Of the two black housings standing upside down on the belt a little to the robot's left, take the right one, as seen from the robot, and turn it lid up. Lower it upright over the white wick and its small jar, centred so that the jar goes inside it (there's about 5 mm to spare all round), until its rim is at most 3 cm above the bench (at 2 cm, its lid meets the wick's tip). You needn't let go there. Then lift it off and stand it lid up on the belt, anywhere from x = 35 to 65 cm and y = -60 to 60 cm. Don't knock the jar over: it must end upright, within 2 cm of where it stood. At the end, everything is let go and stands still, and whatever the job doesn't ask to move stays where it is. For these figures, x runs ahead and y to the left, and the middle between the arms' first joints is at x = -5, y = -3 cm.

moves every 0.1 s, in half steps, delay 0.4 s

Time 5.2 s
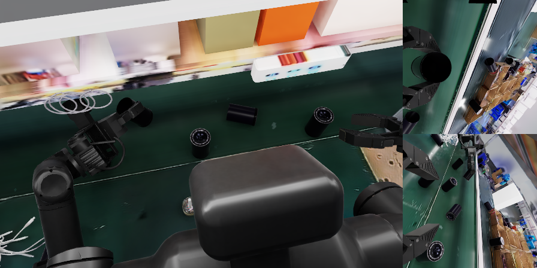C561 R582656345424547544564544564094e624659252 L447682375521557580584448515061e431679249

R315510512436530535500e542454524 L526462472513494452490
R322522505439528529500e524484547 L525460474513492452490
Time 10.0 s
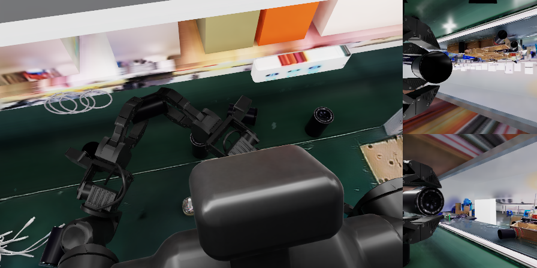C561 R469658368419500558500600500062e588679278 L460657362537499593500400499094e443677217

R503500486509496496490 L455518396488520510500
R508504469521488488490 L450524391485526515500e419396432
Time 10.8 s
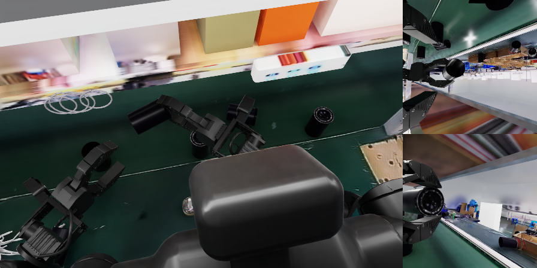C561 R471659359412499548510597521062e601674283 L449661325563515577511401510100e420648195

R519504434544472474490 L454518418488524512500
R518506436542472473490e544456525 L468510445492514509500e477460504
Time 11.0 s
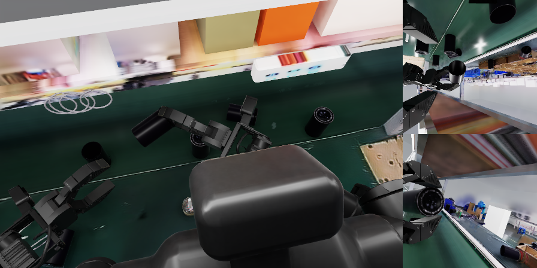C561 R473659354409501541516593533062e607671285 L446663316569520570516402512100e416642194

R518502436542472473490e538458524 L475506469495508505500e482458499
R520498439541474475490 L489504484495504503500
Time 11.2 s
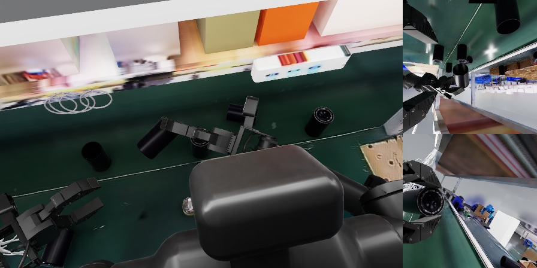C561 R475660345405506530522582553062e615665289 L441666302577529557524404516100e411636194

R520498439543474476490 L493502497
R518500436543472476490 L494502501
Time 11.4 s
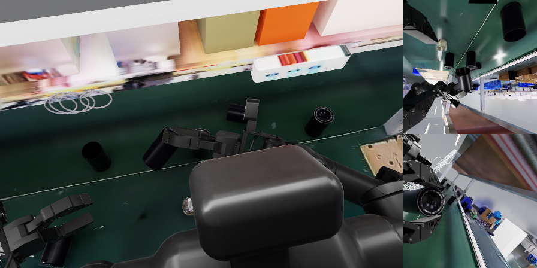C561 R476662338403512521523571567062e619661292 L438667296580532551527405517100e409633195

R517500434541470475490 L495502503e493470497
R517498434542472473490 L495502503e491464496
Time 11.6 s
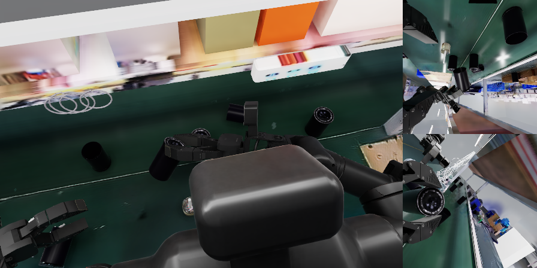C561 R478662333403517515523561576062e622658293 L437667294580534549529406517100e408630195

R517498434543472476490
R514494439539474479490
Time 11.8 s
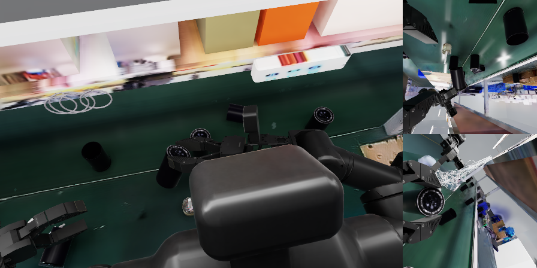C561 R480663325404527508519542589062e625653297 L437667293581534548529406518100e407628195

R512496445534476480490e479494537
R507492461523482488490e480498529 Le492462499
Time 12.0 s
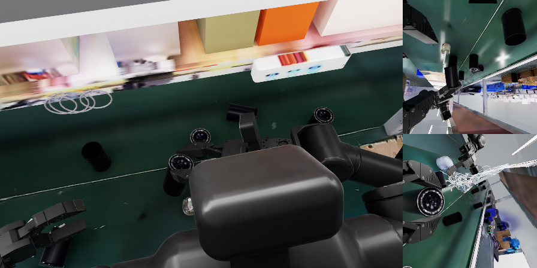C561 R482664318407536502513527595062e626650301 L437667294580534549529406518100e407627195

R503490476515490495490 Le490458498
R500494490506496499490 L503502496
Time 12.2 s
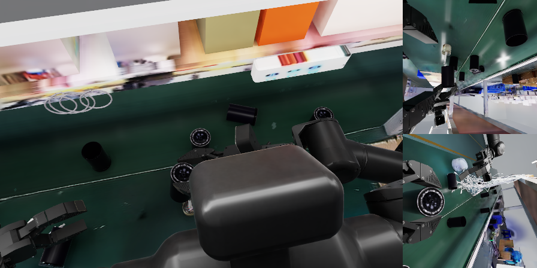C561 R483665314409542500508516598062e625648304 L437667294580535549529406518100e406626194

R498494489
R499496496
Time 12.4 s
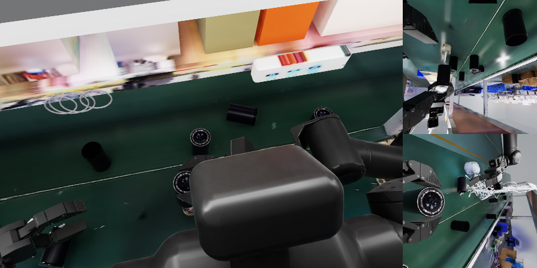C561 R485665308413549498499503600062e623648308 L436667294580534550529406518100e406624194

R501498496
R501498496
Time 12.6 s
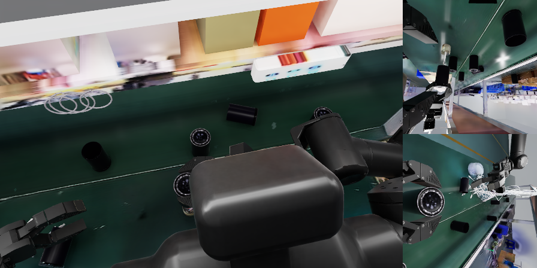C561 R485665307414550498498500600062e622648309 L436667294580535549529406519100e405622194

R499498496
hold
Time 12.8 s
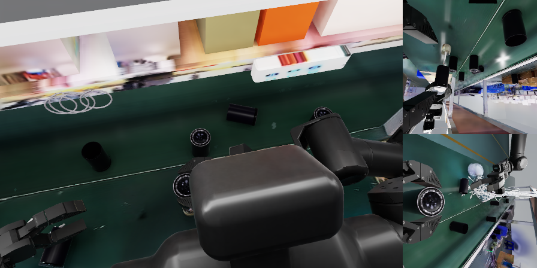C561 R485664307413550498498499600062e622648309 L436667294580535549529406519100e405622194

hold
hold
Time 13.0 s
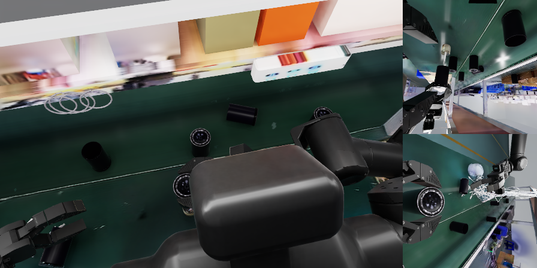C561 R485664307413550498498500600062e622648309 L436667294580534549529406518100e405621194

hold
hold
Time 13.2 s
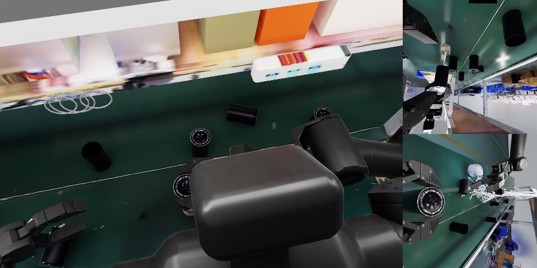C561 R485664307413550498497500600062e622648309 L436667294580534549529406518100e405621194

R505512497
R510524492
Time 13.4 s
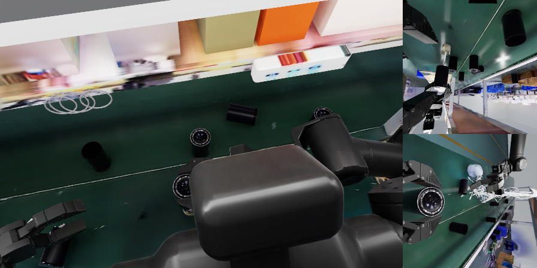C561 R485664307413550498497500600062e622648309 L436667294580534549529406518100e405621194

R510548490
R505564493
R505570497
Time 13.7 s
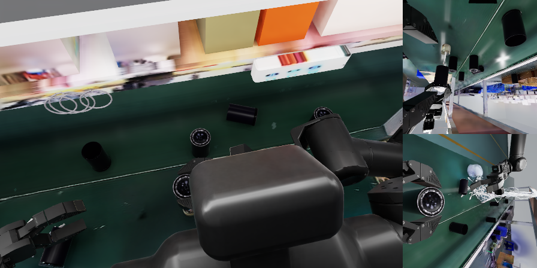C561 R485664307413549498498499600062e623647308 L436667294580534549529406518100e405621194

R505566497
R502554498
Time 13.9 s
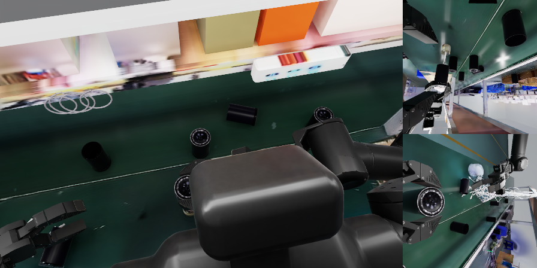C561 R486668306413549498497499600062e625647306 L436667294580534549529406518100e405621194

R500546500
R500534500
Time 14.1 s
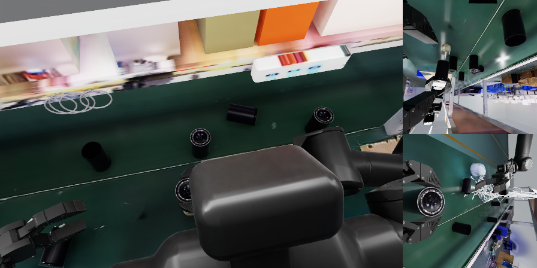C561 R486674306413549498497499600062e627647303 L436667294580534549529406518100e405621194

R500528500
R500524500
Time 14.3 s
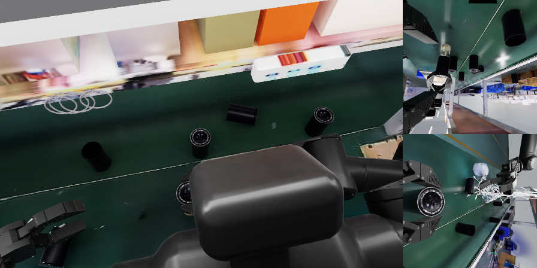C561 R486680306413549498497499600062e628648301 L436667294580534549529406518100e405621194

R500526500
R500524500
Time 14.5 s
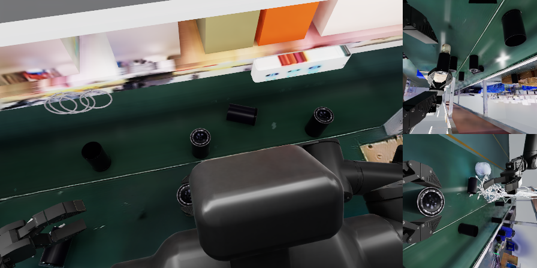C561 R486682307413549498497500600062e628648300 L436667294580534549529406518100e405621194

R498524498
R498518500
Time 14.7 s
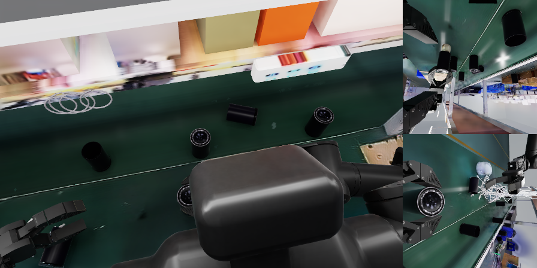C561 R486685307413550498497500600062e628649299 L436667294580534549529406518100e405621194

R498512500
R498506502
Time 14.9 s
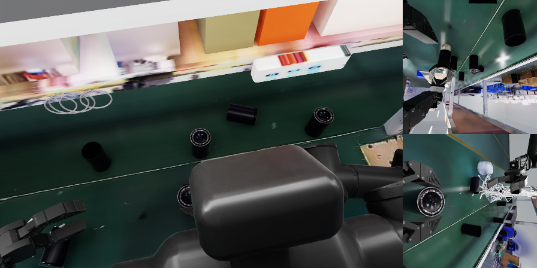C561 R486687307413550498497500600062e628649298 L436667294580534549529406518100e405621194

hold
hold
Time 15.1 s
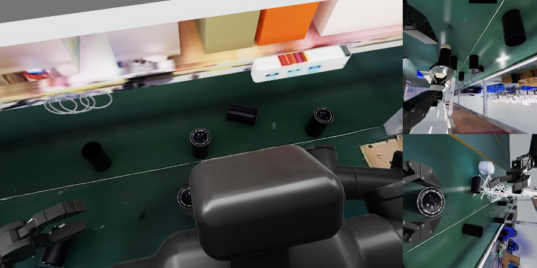C561 R486689307413550498497500600062e628649298 L436667294580534549529406518100e405621194

hold
R498498500
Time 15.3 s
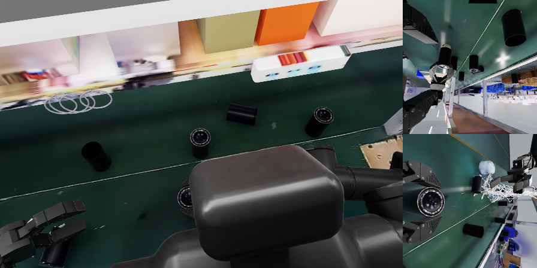C561 R486690307413550498497500600062e627650298 L436667294580534549529406518100e405621194

R496494501
R497486504
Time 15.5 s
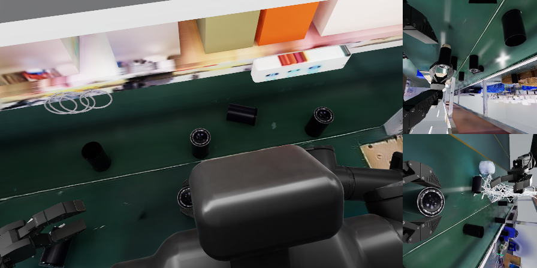C561 R485690307413550498497500600062e627650298 L436667294580534549529406518100e405621194

R497474506
R497462507
R495454507
R500432502
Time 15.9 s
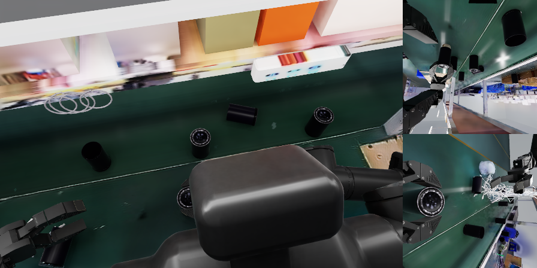C561 R485689307413550497497501600062e627650298 L436667294580534549529406518100e405621194

R505414497
R497404507
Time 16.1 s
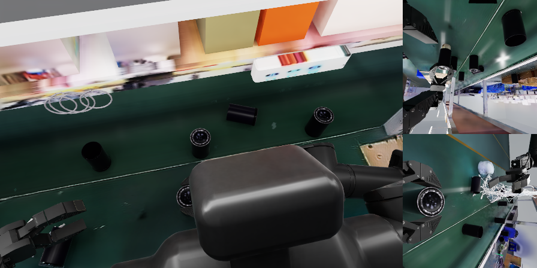C561 R485686307414550497497501600062e627650300 L436667294580534549529406518100e405621194

R488406522
R469430547e435522553
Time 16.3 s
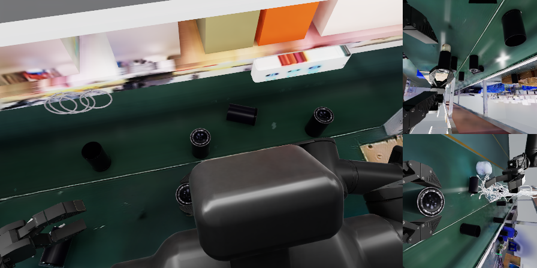C561 R485681307414550497498502600062e626649301 L436667294580534549529406518100e405621194

R455456567e428526549
R441492585
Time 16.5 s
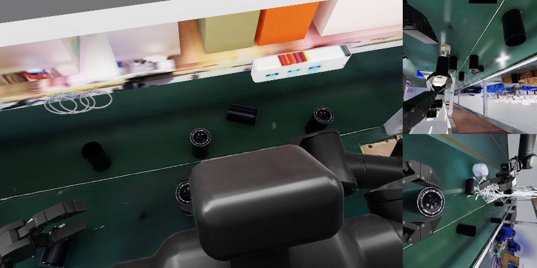C561 R486674306414550496497502600062e625648304 L436667294580534549529406518100e405621194

R436514592
R433536593
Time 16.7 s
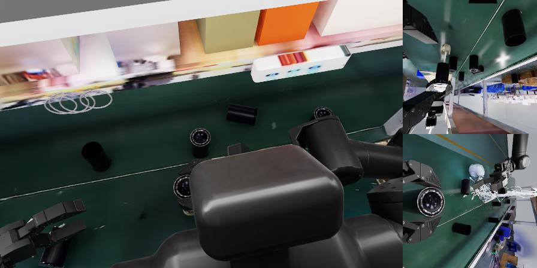C561 R483665310414550497497501600062e619650310 L436667294580534549529406518100e405621194

R431540593
R431544593e428514525
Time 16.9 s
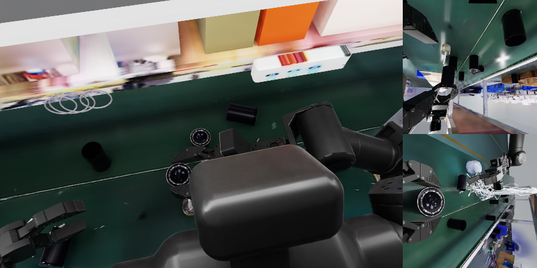C561 R479663316413550497497500600062e614652313 L436667294580534549529406518100e405621194

R431542593e426514523
R430544589
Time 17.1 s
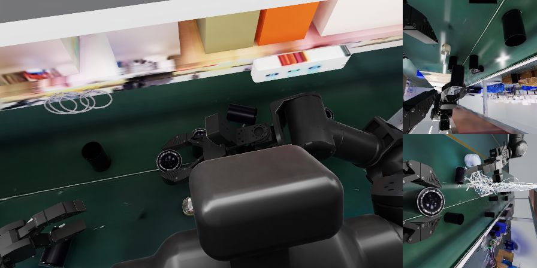C561 R472666325413549498497500600062e607653317 L436667294580534549529406518100e405621194

R434546589
R448556572
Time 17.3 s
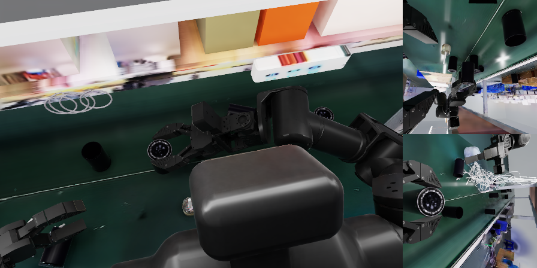C561 R465670335413550498497500600062e601654320 L436667294580534549529406518100e405621194

R459564557
R478570532
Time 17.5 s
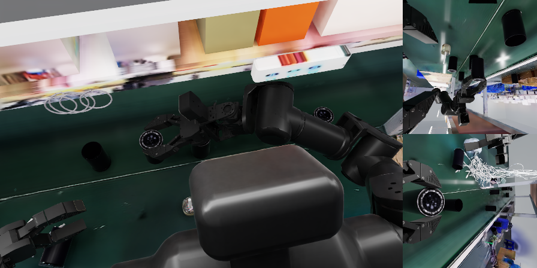C561 R457675346413549497497500600062e592656322 L436667294580534549529406518100e405621194

R491568517
R497552504e487522481
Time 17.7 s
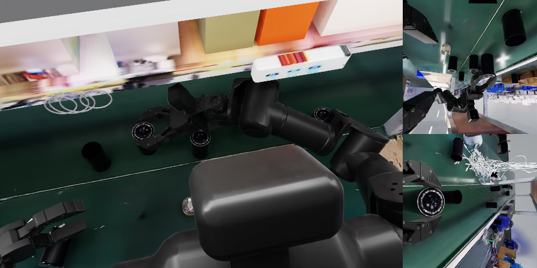C561 R452679353413549498497500600062e588656324 L436667294580534549529406518100e405621194

R498540498e491520482
R498518498
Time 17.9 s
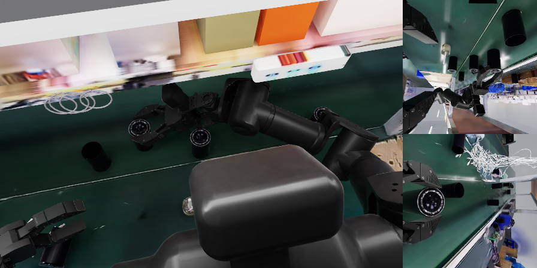C561 R448687358413549498497500600062e584657324 L436667294580534549529406518100e405621194

R502512502
R500506500
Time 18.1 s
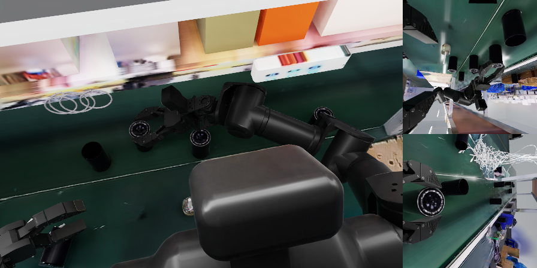C561 R448693359413550498497499600062e582658323 L436667294580534549529406518100e405621194

hold
hold
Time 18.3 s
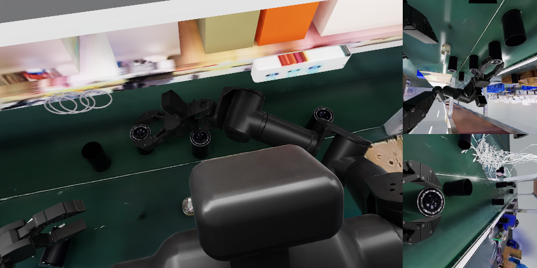C561 R448695359413550498497500600062e582659322 L436667294580534549529406518100e405621194

hold
R500500500500500498523
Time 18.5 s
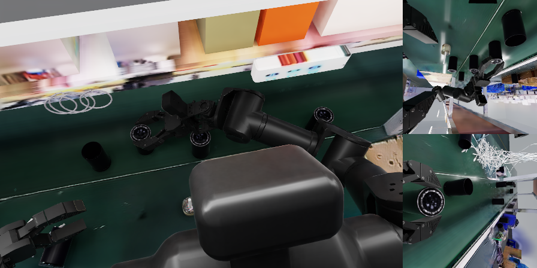C561 R448695359413550498497500600062e582660321 L436667294580534549529406518100e405621194

R500500500500500498523
R506490501500500500521
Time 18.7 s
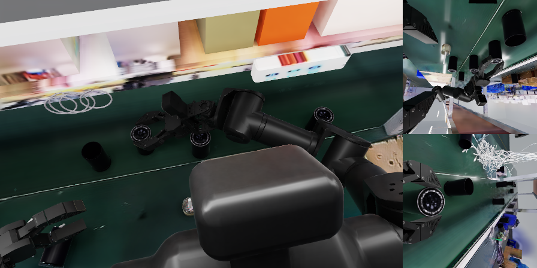C561 R448696359413550498497500600062e582660321 L436667294580534549529406518100e405621194

R512484500500500500510
R526466503
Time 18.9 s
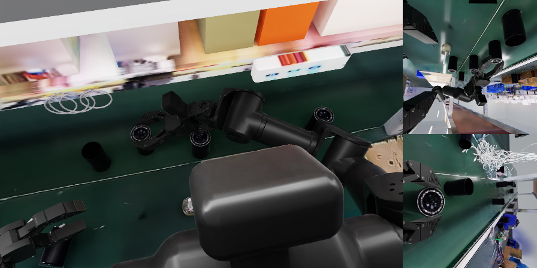C561 R448696359413550498497500600063e582660321 L436667294580534549529406518100e405621194

R538450505
R541440508
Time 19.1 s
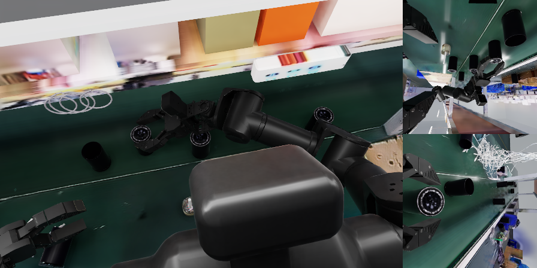C561 R448695358413550497497500600082e582659321 L436667294580534549529406518100e405621194

R541442508
R532458504
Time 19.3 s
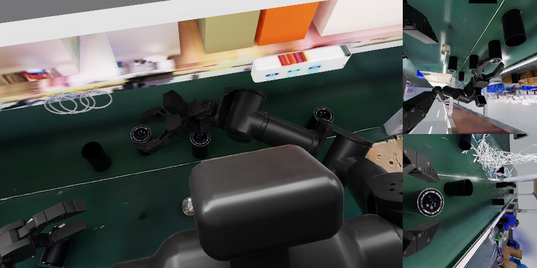C561 R449694358413550497497500600084e583659322 L436667294580534549529406518100e405621194

R521470506
R510488502e503502496
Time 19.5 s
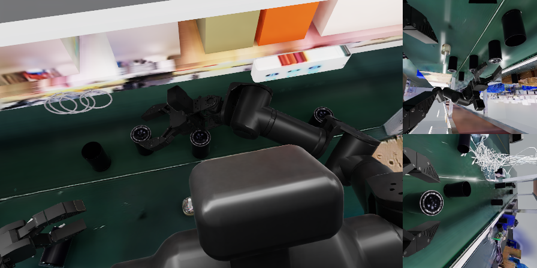C561 R454687358413550497497501600084e588657322 L436667294580534549529406518100e405621194

R506494503e499506496
hold
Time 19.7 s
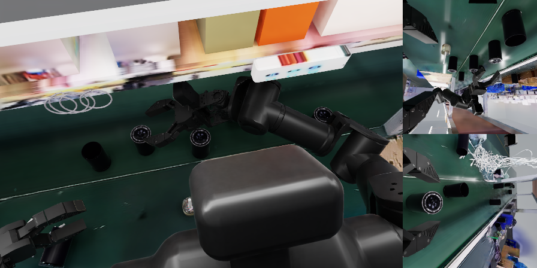C561 R457682359413550497497500600084e590656323 L436667294580534549529406518100e405621194

hold
hold
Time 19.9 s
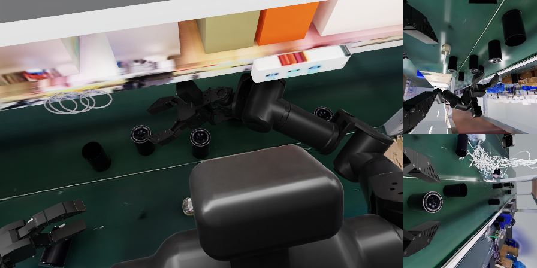C561 R458681359413550498497500600084e591656323 L436667294580534549529406518100e405621194

hold
hold
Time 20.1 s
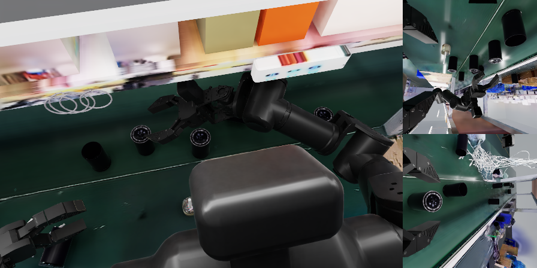C561 R458681359413550498497500600084e591656323 L436667294580534549529406518100e405621194

hold
hold
hold
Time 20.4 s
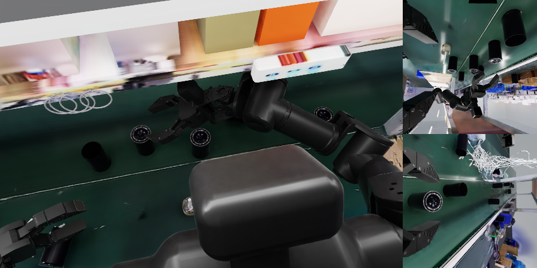C561 R458681359413550498497500600084e591656323 L436667294580534549529406518100e405621194

hold
hold
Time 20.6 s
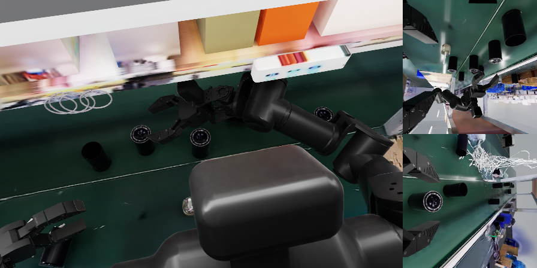C561 R459681359413550498497500600084e591656323 L436667294580534549529406518100e405621194

hold
hold
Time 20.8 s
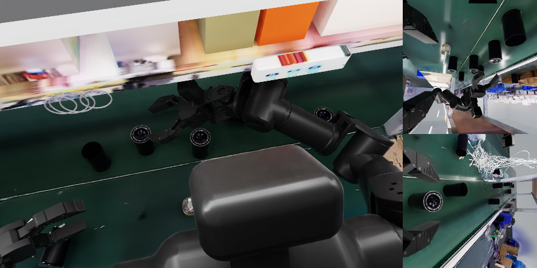C561 R459681359414550498497500600084e591656323 L436667294580534549529406518100e405621194

hold
hold
